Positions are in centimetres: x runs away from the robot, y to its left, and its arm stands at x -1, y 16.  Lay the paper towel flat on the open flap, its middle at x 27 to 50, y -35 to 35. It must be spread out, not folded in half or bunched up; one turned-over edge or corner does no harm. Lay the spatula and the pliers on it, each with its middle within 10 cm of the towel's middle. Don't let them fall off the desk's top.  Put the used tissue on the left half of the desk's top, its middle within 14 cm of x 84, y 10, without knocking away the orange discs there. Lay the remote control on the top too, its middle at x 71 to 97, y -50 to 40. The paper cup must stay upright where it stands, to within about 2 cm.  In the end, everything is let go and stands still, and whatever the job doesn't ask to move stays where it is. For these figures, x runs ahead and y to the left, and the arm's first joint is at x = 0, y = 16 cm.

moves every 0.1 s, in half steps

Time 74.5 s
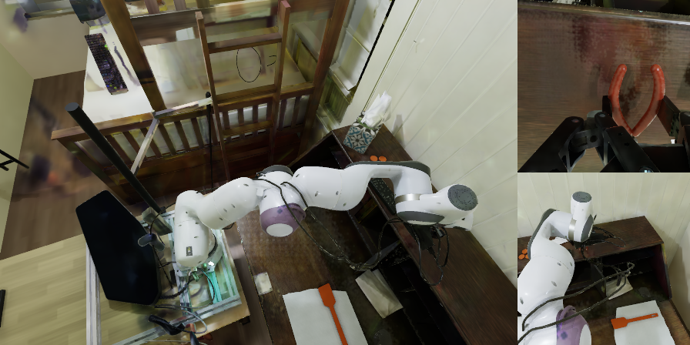C558 R650723334526596512460499592049e512658332

R386422429498530502490
R361446411496544502490
R345466401496552500490
R331488394496560500490
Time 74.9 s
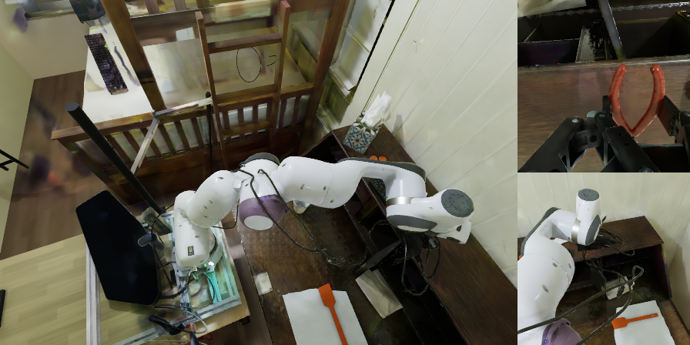C558 R635715321526596507478499597049e499642331

R325504393498564500490
R324522391498570498490
R329536392498572498490
R339552397500574496490
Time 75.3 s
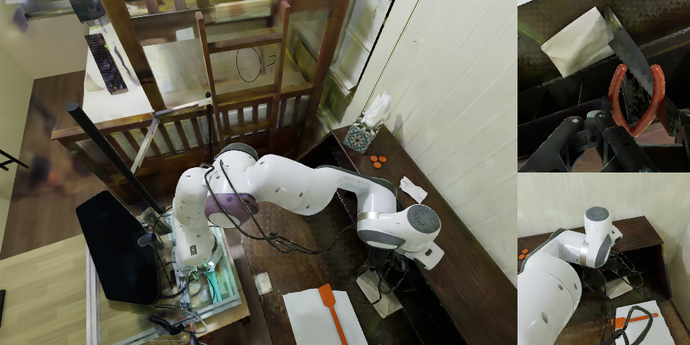C558 R613720304525597497511500599049e483629328

R351564400500576496490
R364576403499576494490
R376584406497576494490
R388594409497576492490
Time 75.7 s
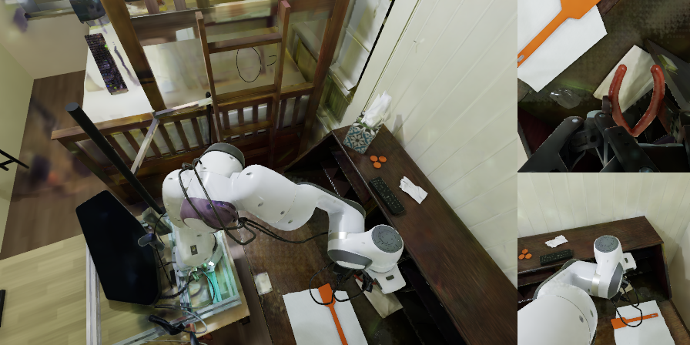C558 R593734288520597488547501588049e474625324

R399598412497576492490
R407604411497574492490
R413606408497572492490
R418610402495570492490
